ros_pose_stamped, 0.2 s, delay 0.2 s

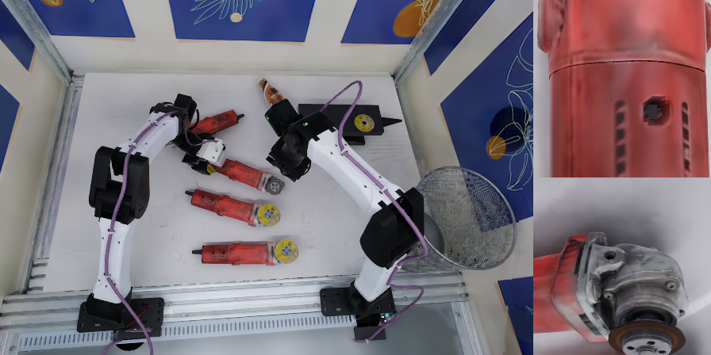R 342 -110 143, 13 7 -99, -64 -76 -14, 39. L 415 74 33, -16 -60 -79, -90 42 -14, 50. Camera -18 23 925, 39 -10 -91, -6 -99 9
right_pose: {position: {x: 0.3417, y: -0.1099, z: 0.1432}, orientation: {x: -0.937, y: 0.342, z: -0.047, w: 0.056}}
right_gripper: {position: 0.0395}
left_pose: {position: {x: 0.4151, y: 0.0739, z: 0.0330}, orientation: {x: 0.487, y: -0.810, z: 0.228, w: 0.233}}
left_gripper: {position: 0.0495}

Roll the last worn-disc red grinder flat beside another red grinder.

right_pose: {position: {x: 0.3416, y: -0.1099, z: 0.1432}, orientation: {x: -0.937, y: 0.342, z: -0.047, w: 0.056}}
right_gripper: {position: 0.0399}
left_pose: {position: {x: 0.3993, y: 0.0805, z: 0.0358}, orientation: {x: 0.521, y: -0.790, z: 0.140, w: 0.292}}
left_gripper: {position: 0.0074}
